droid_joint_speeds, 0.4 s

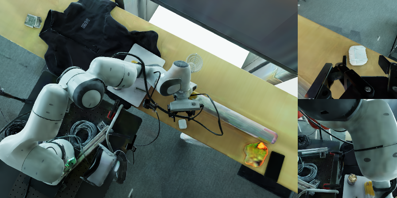R joints 4 70 -45 -87 6 124 -61, 444 -452 43, -56 -41 -72, -55 84 -5, 71. Camera 289 -334 1480, 12 6 -99, 49 -87 1

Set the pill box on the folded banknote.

[-0.03, 0.04, 0.02, -0.02, 0.00, 0.07, 0.01, 0.19]
